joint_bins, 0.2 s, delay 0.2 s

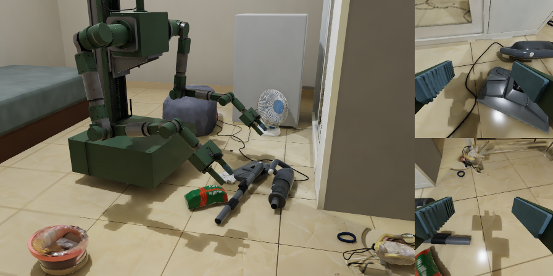R joints 108 -79 -86 -83 14 53 -5, 687 -405 286, 75 -1 -66, -3 -100 -2, 86. L joints -82 -88 103 -99 13 44 -18, 631 382 219, 74 -2 -67, -1 -100 1, 86. Torso joints 272. Base. Camera 1122 -1624 918, -36 87 -34, 92 39 0

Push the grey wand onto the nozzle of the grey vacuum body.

128 128 128 128 128 128 128 254 128 128 128 128 128 128 128 255 128 136 127 128
